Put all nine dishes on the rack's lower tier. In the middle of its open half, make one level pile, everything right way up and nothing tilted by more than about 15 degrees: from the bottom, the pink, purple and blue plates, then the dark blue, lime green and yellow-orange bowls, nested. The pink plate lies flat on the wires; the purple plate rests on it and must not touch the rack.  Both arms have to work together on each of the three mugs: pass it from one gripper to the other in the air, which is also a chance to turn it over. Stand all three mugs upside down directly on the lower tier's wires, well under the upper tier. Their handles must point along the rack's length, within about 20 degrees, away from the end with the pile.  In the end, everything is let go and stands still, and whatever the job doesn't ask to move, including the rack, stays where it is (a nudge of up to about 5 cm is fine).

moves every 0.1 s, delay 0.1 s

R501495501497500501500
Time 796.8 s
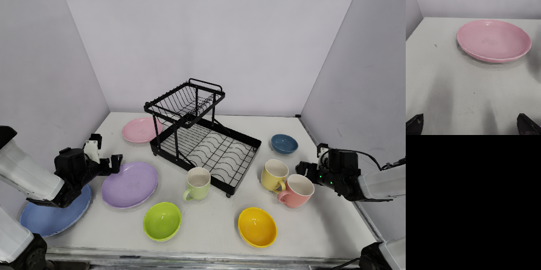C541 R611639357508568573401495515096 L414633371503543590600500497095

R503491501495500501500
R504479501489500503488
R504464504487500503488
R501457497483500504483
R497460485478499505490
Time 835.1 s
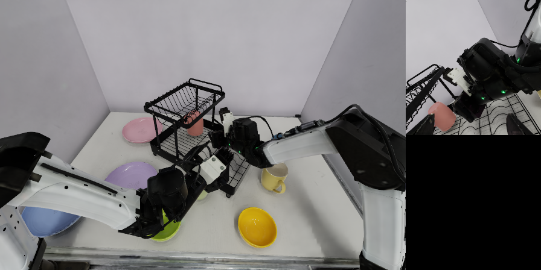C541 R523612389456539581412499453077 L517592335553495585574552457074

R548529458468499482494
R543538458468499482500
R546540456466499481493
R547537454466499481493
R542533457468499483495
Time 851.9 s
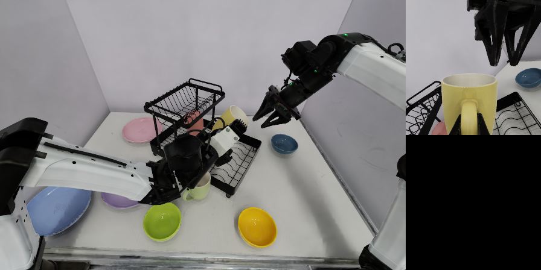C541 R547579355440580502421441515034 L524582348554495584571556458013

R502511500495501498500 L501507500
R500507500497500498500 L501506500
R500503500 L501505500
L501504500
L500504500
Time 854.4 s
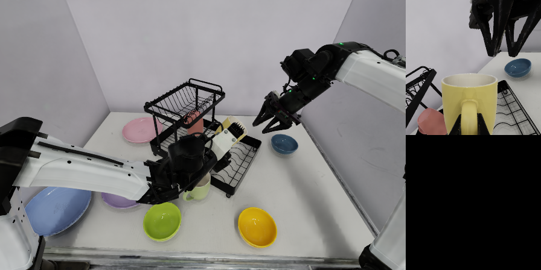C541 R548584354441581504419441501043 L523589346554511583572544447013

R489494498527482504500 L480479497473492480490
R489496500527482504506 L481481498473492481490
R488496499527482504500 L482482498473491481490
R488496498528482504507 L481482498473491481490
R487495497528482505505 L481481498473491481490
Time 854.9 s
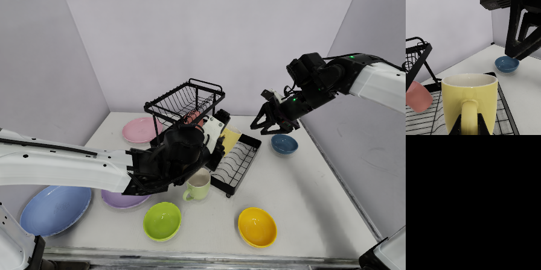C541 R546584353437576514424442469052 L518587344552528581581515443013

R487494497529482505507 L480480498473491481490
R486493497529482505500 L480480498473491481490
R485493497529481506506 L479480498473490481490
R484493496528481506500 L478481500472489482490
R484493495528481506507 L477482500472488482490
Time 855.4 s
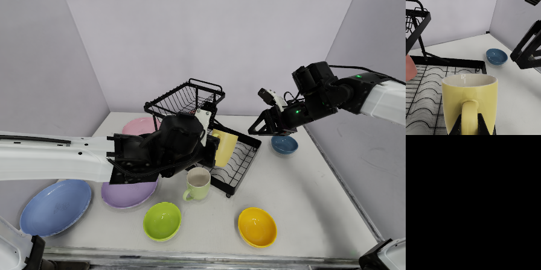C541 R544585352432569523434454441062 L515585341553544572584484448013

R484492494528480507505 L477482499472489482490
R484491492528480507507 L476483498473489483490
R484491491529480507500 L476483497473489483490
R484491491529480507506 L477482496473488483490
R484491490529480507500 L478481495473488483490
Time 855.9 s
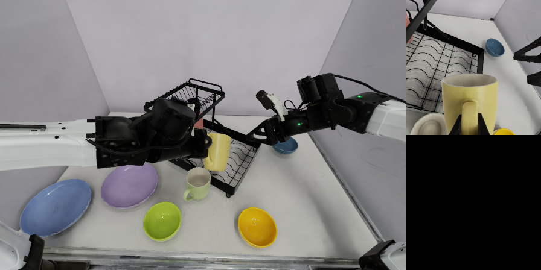C541 R541586351425559528448473419071 L509584339554558561584458465013

R484490489529480507507 L479481495472488483490
R484491488529480507505 L479481494472489483490
R484491487529480507507 L479482494472489483490
R484491486529480507500 L479483493472489484490
R485491486529481507506 L481483492472489484490
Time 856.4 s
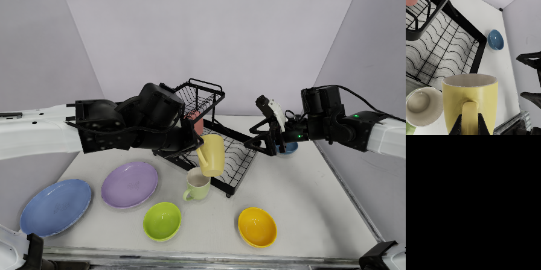C541 R538586349417548529465497406081 L503583338558567547579439491013

R486492485529481507500 L483483492472490484490
R486492484530481507507 L485484493472490484490
R486492483530480506505 L486484494471491484490
R486492482530480506507 L488484495471491484490
R486492482530480506500 L490484496471492484490
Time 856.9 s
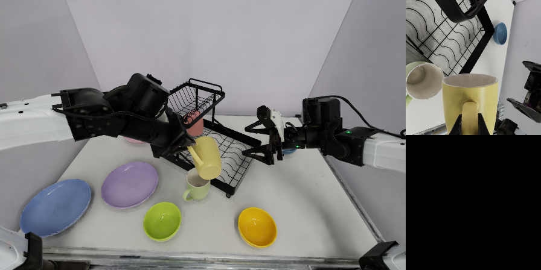C541 R535586347411538527480522404090 L498583338562571533570431516013

R487495481529481506506 L492485496471493484490
R487498481528481506500 L494485495471494485490
R486501481527481506500 L496486496471495485490
R485503481527481506500 L498488496471496485490
R482504481527482505500 L499491496471497486490
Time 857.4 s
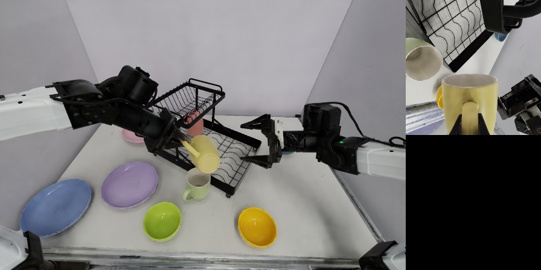C541 R531584343406525521495551414095 L495582340570568519557429542013

R481503481527482505500 L500495496471497488490
R479502483523484505500 L501497495475499490490
R480503486518487504500 L502497495480500493490
R482504488513490503500 L503495494485500494490
R485503489510492503500 L502494494487500495490
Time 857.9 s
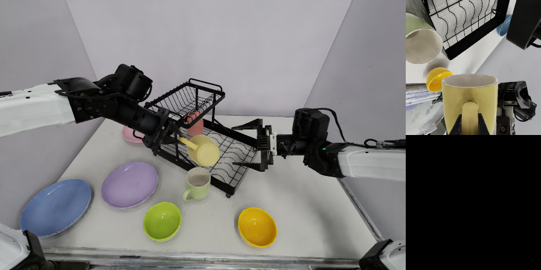C541 R524585340402517511506573432095 L493582342577563508547435560013

R489501491507494502500 L502494495489500496490
R490500493504495502500 L501494496491501497490
R490500493502496502500 L501494497492501497490
R488501494501496501500 L501495498492501498490
R487500496501497501500 L501496497493500498490
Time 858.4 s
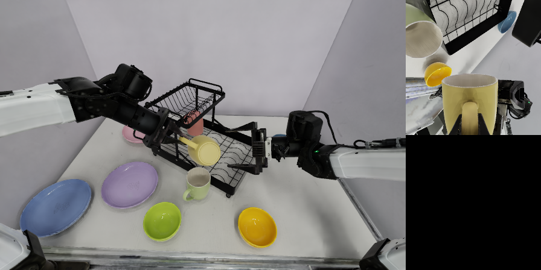C541 R520585338402516508507576436095 L494581342579562505546437563013

R490499497 L500498496495500499490
R493498499 L499500495496501500490
R496498499 L499501497
R496498500
R497498499
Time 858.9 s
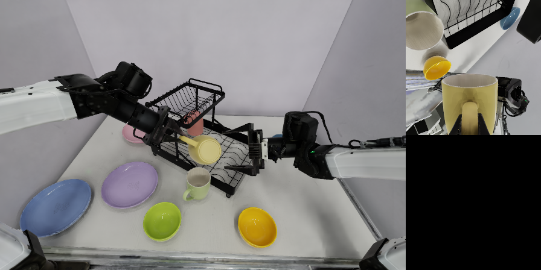C541 R519586338401516506508576436095 L494580340579561501545440566013

R497498499
R497498499
R498499500
hold
hold
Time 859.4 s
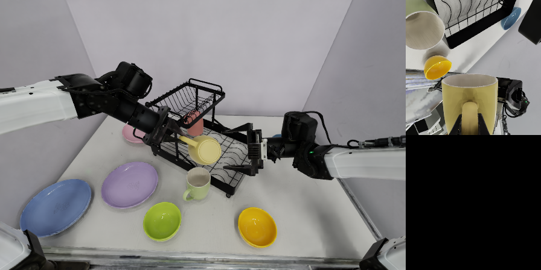C541 R518585337401515506508577437095 L494581341579561501546440566013

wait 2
R497499500
R494499500
R492498500498500499500
R491499501498500498500
R488501501497501498500
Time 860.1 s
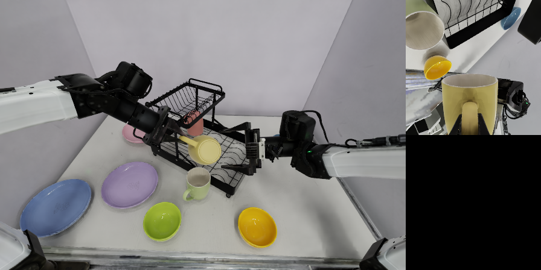C541 R516583337401514505508578439095 L494581341579561501546440566013

R485506501496501497500
R477511501496501497500
R472512502495501497500
R473510503496502498500
R476507503497502499500
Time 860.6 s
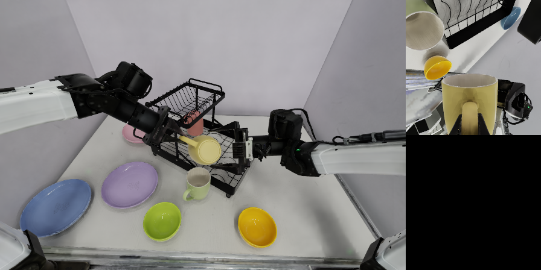C541 R506585337401516504510578438095 L494581341579561501546440566013

R484504504498502499500
R488501504
R494500503
R497500502
R499501501
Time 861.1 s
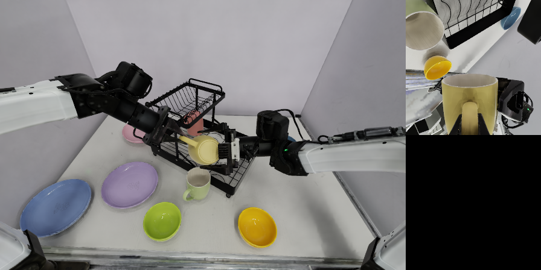C541 R502586338401516505510577437095 L494581341579561501546440566013

hold
hold
R499501500
R499501500498500500460
R499501500499500500460
R500501500499500500460
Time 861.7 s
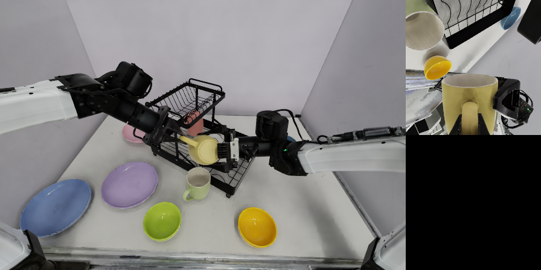C541 R501586338402517505510577437081 L494581341579561501546440566013

R500500500499500500460
R500500500499500500460
R500500500499500500460
hold
R499500500
R499496500500500501490 L499503500500499501536
R499493500501500502490 L497505499500499502536
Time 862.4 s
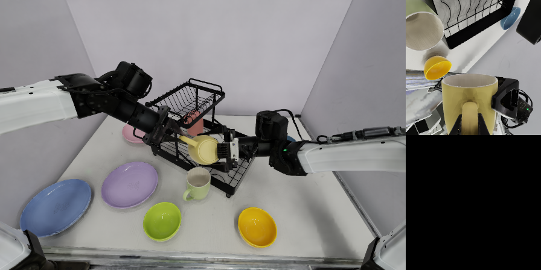C541 R501586338402517505510576436081 L494580341579561501546440565016

R499489500503500503490 L496507499499499503531
R499479499506499506490 L492514495496499506500
R500475498507499507490 L485512494495499507500
R500475498508499507490 L480508493495499507500
R500475498508499506490 L474504492495499507500
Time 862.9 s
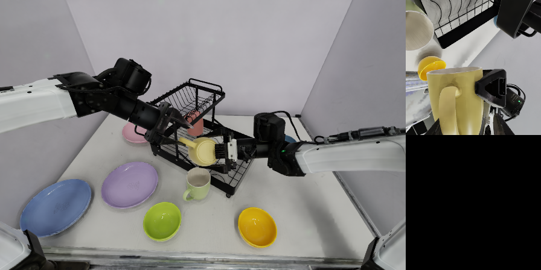C541 R501589339402519506510573433081 L494578342581559503544436564047

R500475497509499506490 L471501490495499507500
R500476497508498506490 L472500488495500506500
R500476497508498506490 L475501486495501506500
R500476497508498506490 L478504486495501506500
R500477497508498506490 L480510485494501507500
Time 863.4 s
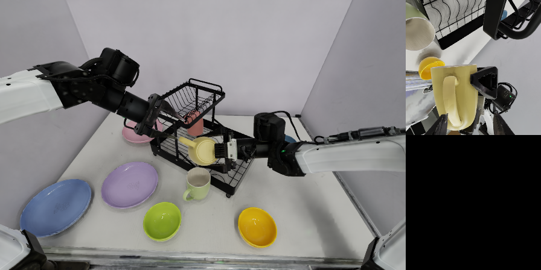C541 R501589339402519507509574433081 L488572344581558506542435563047

R500478497507498506490 L481512485493501507500
R500481497506498505490 L482511486493501506500
R500487497504498503490 L482509486493501506500
R500494498 L483509486494501506500
L486511486494502506500
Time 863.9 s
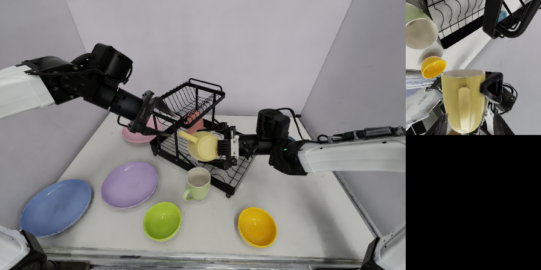C541 R501582338401512506506579439081 L485571343581559506542436564047

R500505501 L488513486494502506500
R500506501 L489515487493501506500
R500506501 L489516487493501506500
R500506501 L489515488493501506500
R500506501 L490515489493501506500
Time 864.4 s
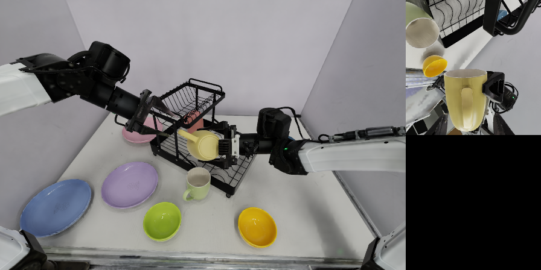C541 R501582338401512505506579439081 L484570342580560505544437564047

R500506501 L492513490494500505500
R500506501 L495511492495500504500
R500505501 L497508495497500502500
R500505501 L499506497
R500504501 L500506499
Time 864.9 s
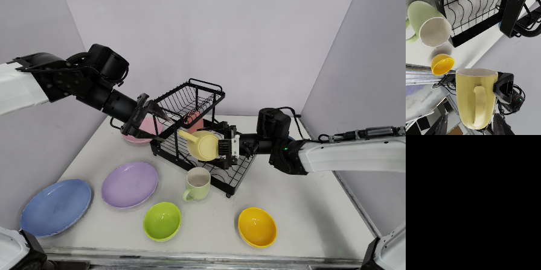C541 R501582338401513505507579439081 L482573340578563502546441566047

R500503501 L501503500
R500503501 L501501501
R500502501
R500502501 L501500501
R500502501 L501500501
R500502501 L501500501
L502499501
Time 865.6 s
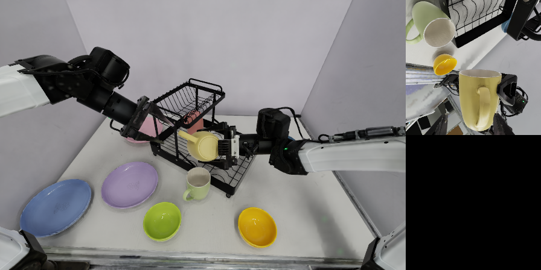C541 R501582338401513505507578438081 L482574339577564501547442567047

L502498502
L501499501
hold
hold
hold
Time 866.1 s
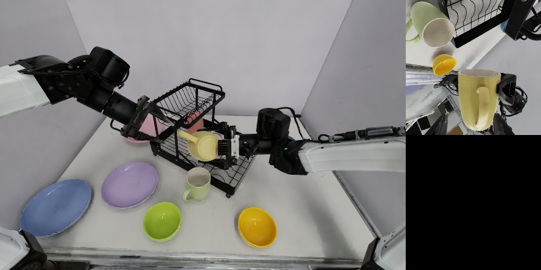C541 R501582338401513506507578438081 L482574340578563501546441567047

hold
R505505505497501499490 L501504499500501502500
R510509510495501498490 L502507498500502504500
R519516520490502496490 L503512497501504507500
R527523527485502495490 L503518496501505510500
R530526529482502494490 L504520496501506511500
R530527528480501494490 L505522496501507513500
R528526524479499495490 L504523496502507514500
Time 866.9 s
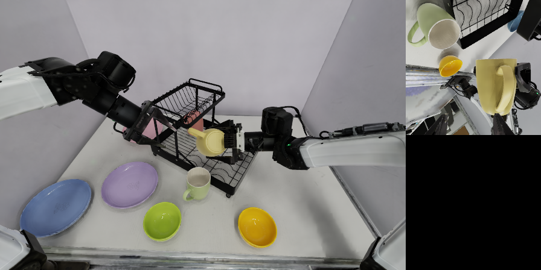C541 R509589348402519511506570429081 L484579338574568497554445564047

R524520519481497496490 L503521496503507514500
R525518522480498497490 L502524495503507515500
R525518524480498497490 L502524496503508516500
R523516522481498498490 L502523497503507515500
R523520524479498498490 L501524496503508516500
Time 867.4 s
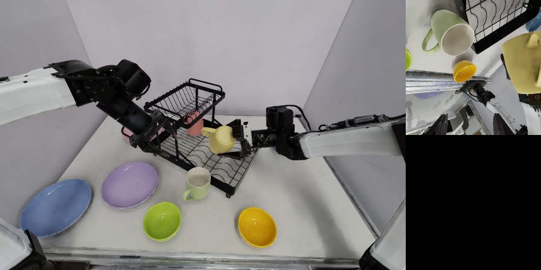C541 R518598360404526510506554416081 L487586335564577492566451557047

R523521524478498498490 L500525495503508516500
R521520522478497499490 L500523496503508516500
R519520525477498500490 L500524496503508516496
R517520525476498500490 L499525496503508517500
R513518523476498501490 L498524496503508516500
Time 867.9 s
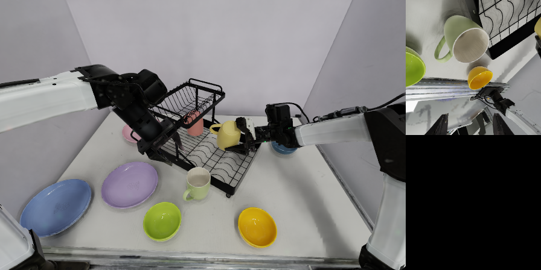C541 R525607374406532510503536407081 L489594333552585488578460549044

R508518524475498501490 L498523496503508516500
R504518524474498502490 L498524496503509517500
R501515522476498503490 L498522497503508516500
R494520515478497503490 L498524497504509518500
R488524508479497503490 L497526497504510519500
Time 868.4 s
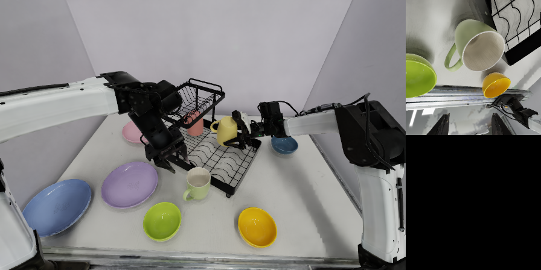C541 R525617388407536507498515401081 L491602331538591485587470540044

R477524501484496504490 L497527499505510520500
R469523496488495504490 L496528500505511521500
R460513491493495504490 L494526504506510521500
R453502493498495504490 L494523507507510520500
R453492498501496505490 L493520511507510519500
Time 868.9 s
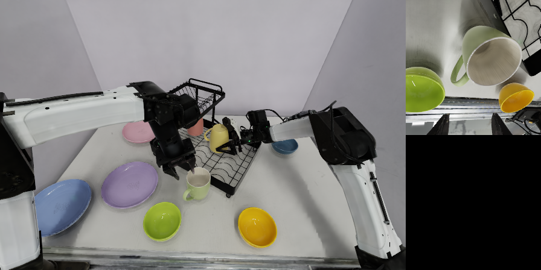C541 R515630388407537501499499400081 L494612331521597486595484528044

R459486503503497505490 L493517512507509518500
R472487505503499504490 L491513510506507515500
R479490504501499503490 L490511507505506513500
R482492503 L490508505504505512500
R482492503501499503490 L492507505504505511500
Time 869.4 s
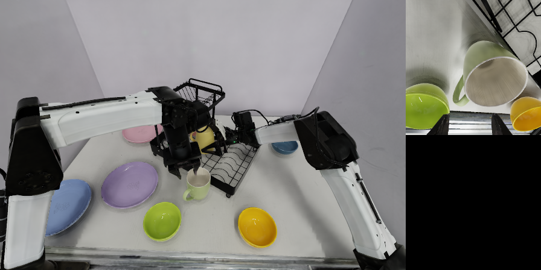C541 R503629389406535501500500400081 L494616334510599491598492520044

R482493501501498503490 L493507505504504511500
R484492499501498503490 L492508503503504510500
R488491500502498503490 L491506502502503509500
R490490501502498503490 L492505502502503509500
R490489502503498503490 L492505503502503509500
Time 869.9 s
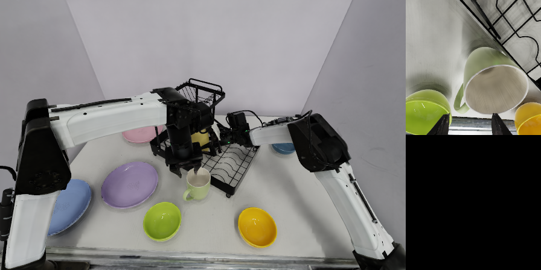C541 R498630389406535501499499400081 L494618336507600493598494518044

R489489502503498503490 L493506503502503509500
R488490500503498503490 L492507503502503509500
R490490499502497503490 L492506502502502509500
R492490499502497503490 L492504501502502508500
R495489500503497503490 L492503500501502508500
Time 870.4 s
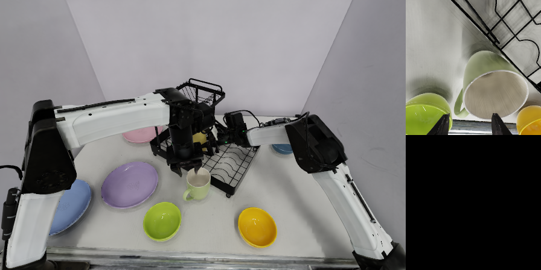C541 R495630389406535501499499400081 L495618337505600494599496516044

R498489501503498503490 L492503499501502507500
R498490500502498503490 L492503499501502507500
R498490500502498503490 L492504499501501507500
R498490500502498502490 L493504499501501506500
R498491500502498502490 L495503499501501505500
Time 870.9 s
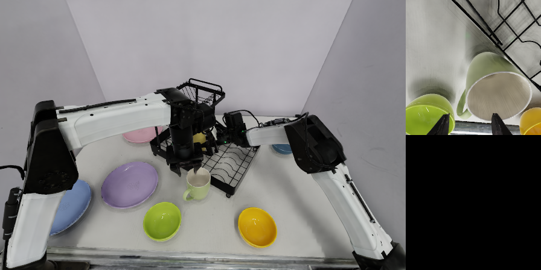C541 R495630390406535501499500400081 L494619337501600495599500515044

R499492499502498502490 L496501500
R499496498
R500498497
R500499497
R500499497
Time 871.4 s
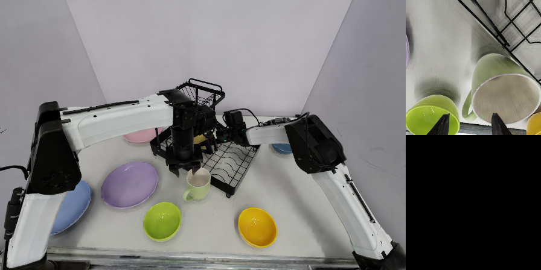C541 R495628390406533501500501400081 L492620337498600496599503514044

R501500498
hold
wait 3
R494506500
R487511500
R477517500
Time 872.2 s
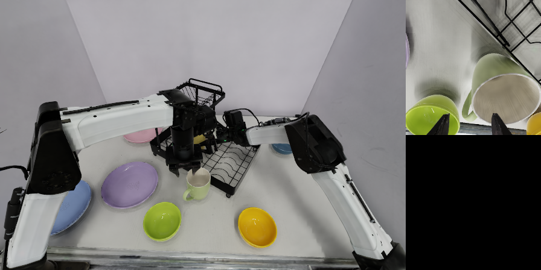C541 R494628390405532500501502400081 L492620337498600496599503514044

R468524501
R463528501
R464528503499502499490
R466520506499504498490 L501505500
R469512510499505499490 L501511501
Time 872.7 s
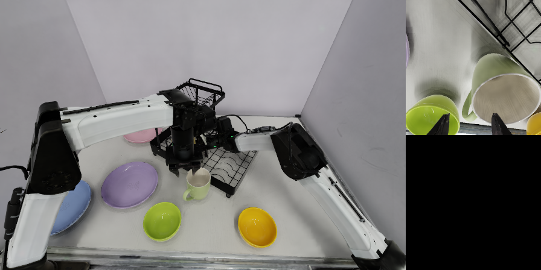C541 R481634388405530495506504400081 L492620337498600496599503514044

R471513510497506497490 L501521501
R472513508496506496490 L499530500
R477513506495506495490 L499531500
R482513505495506495490 L501527501
R490514505494506495490 L502520502
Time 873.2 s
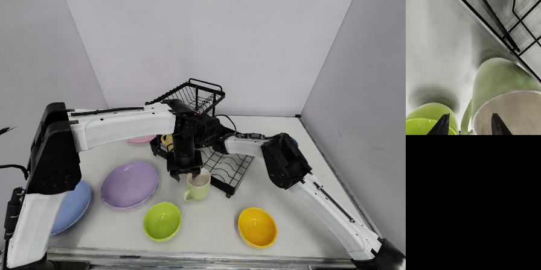C541 R471634389404529496506506400081 L492628337497600495599503514044

R496514506495506495490 L502517502
R500514507495506495490 L501514500
R501514507496506495490 L499511499
R501514507496506495514 L498509499
R501514507496506496509 L497508498
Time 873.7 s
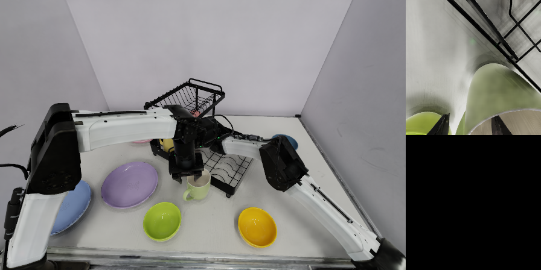C541 R470634389405529496505505400081 L494630338500600497599501514044

R501515506496505496509 L496508498
R502520503495504495500 L496508498
R508519502495503495500 L496507498498499502478
R514516502495503495500 L497505498499499501478
R524511502495503495500 L499502499499499500463
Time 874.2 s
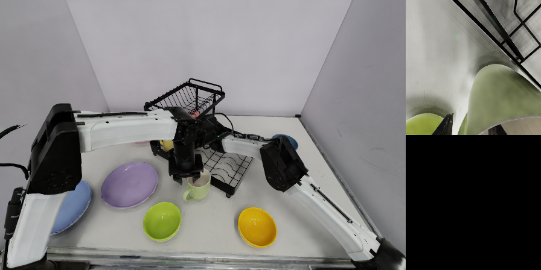C541 R469632390404529499503506400090 L493632337498600496599502514023

R534506502495502495500 L499500499500500500477
R543488503498502497500 L500498500500500499488
R551480505498502498500 L501497500500500499495
R543480504 L501497501500500499495
R541478501 L501494500500500499495
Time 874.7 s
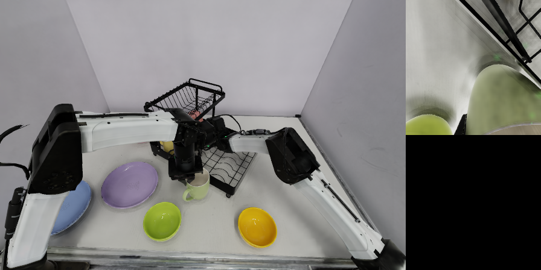C541 R482634391406534501498499400090 L493633337498600496599503514006

R540479496503497501500 L501490500
R547484492501496500500 L501487500
R535486491501496500500 L501487500
R540486496501496500500 L501476500
R544490496501495498500 L502465500
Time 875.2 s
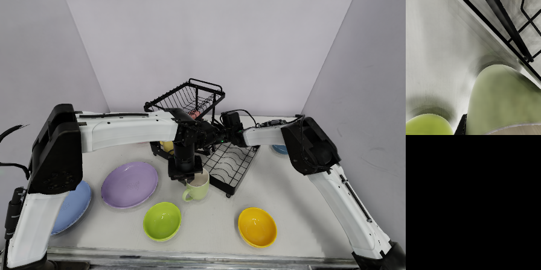C541 R494628392406533502498501400090 L492632336496600495599504514006

R544496492499493497500 L504459501
R549499490497493496500 L510461492504501497495
R552500488495492495500 L513467481506502497495
R547502484494492495500 L512473476507502497495
R548500478491491495500 L517468470511504495495
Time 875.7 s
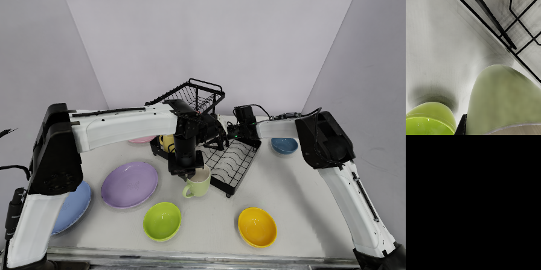C541 R510626395407536500502504400090 L494626334496600496599505512006

R549496473490491496500 L517461470516505492495
R542493472490491498500 L516457478518504491495
R542484470489493499500 L515451488522504488495
R542478468489494500500 L513449497524504488495
R535477469489495500500 L509456504522502490495
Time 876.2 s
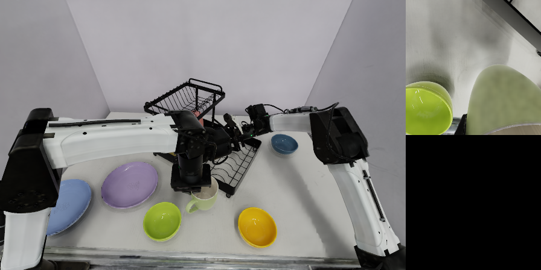C541 R524626392409541493507497400090 L498621321497600509600502502006

R537474466489496501500 L507457509523502490495
R538474463487497501500 L508457511524503490495
R536478462486498501500 L507459512523503490495
R538476459482500500500 L508456515525504490495
R538475457478502499500 L511454518526505489495
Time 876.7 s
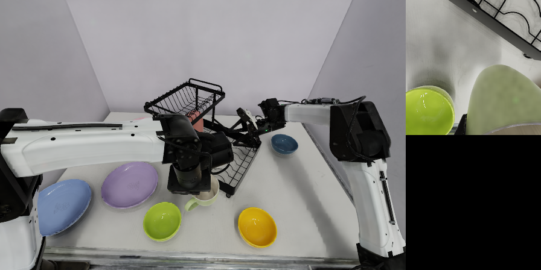C541 R536617387410542491507493400090 L499615321500597526600501497006

R534476457477503500500 L510456520525505489495
R529476459473505499500 L511455524527506489495
R524477461470507499500 L513453527530506489495
R517479464466509498500 L515452531533506489495
R514481466463510498500 L517450533534506489495
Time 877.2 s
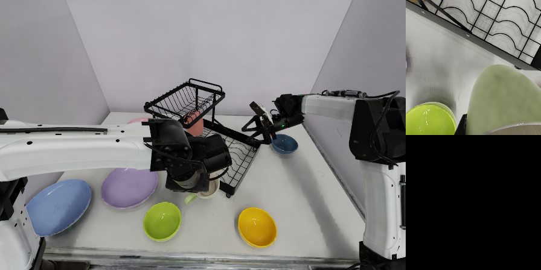C541 R545609380411544490500478402090 L499612324504591542599501489006

R512482468462512497500 L519451535535506489495
R511484470461512496500 L520451537535505489495
R510485472461513495500 L521451537535504489495
R509485473461513494500 L522450537536503488495
R508486475462514494500 L522450537536502488495
